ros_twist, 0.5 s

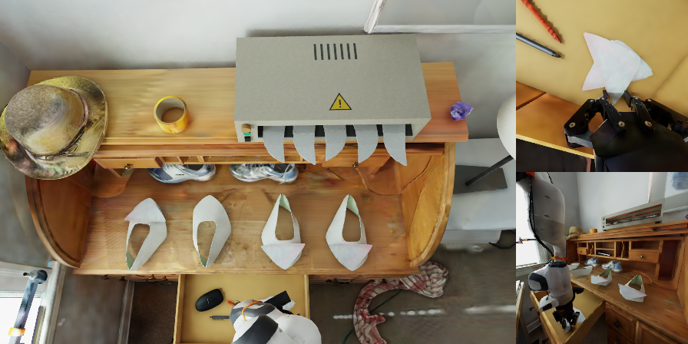R 261 -215 24, 0 0 -100, 57 -82 0, 45. Camera 335 -145 1435, 34 8 -94, 16 -99 -2

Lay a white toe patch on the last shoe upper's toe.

twist: {linear: {x: -0.001, y: -0.001, z: 0.000}, angular: {x: 0.01, y: 0.00, z: -0.02}}
gripper: {position: 0.000}
